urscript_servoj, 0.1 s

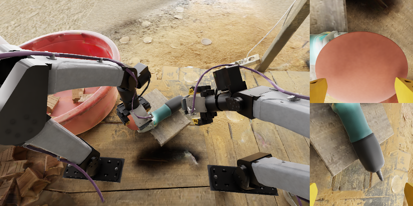R joints 22 67 32 -20 -20 -80, 241 -103 269, 37 51 -78, 84 17 51, 92. L joints -30 89 51 -53 5 109, 203 127 228, -6 -6 -100, -65 76 -1, 72. Camera -79 8 751, 56 7 -82, 8 -100 -4
servoj([0.3790, 1.1728, 0.5545, -0.3472, -0.3454, -1.4028]) # right
rq_move(4) # right
servoj([-0.5269, 1.5586, 0.8915, -0.9200, 0.0789, 1.9075]) # left
rq_move(58) # left

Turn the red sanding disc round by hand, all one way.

rq_move(1) # right
servoj([-0.5127, 1.4654, 1.1368, -1.2452, 0.0677, 2.0127]) # left
rq_move(0) # left
